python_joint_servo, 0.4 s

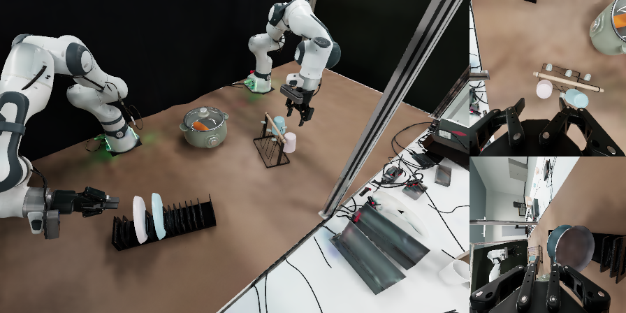R joints -13 25 -27 -106 68 88 -46, 577 -668 243, 30 84 -44, -15 -42 -90, 27. L joints -14 36 -25 -71 9 108 60, 633 152 259, -2 -12 -99, -100 9 1, 80. Camera 1164 -592 913, -56 41 -72, 59 80 0
right.servo_j([-0.220, 0.439, -0.472, -1.855, 1.178, 1.534, -0.804])
right.gripper.move(0.027)
left.servo_j([-0.239, 0.632, -0.428, -1.244, 0.161, 1.888, 1.051])
left.gripper.move(0.080)

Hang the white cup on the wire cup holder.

finish()
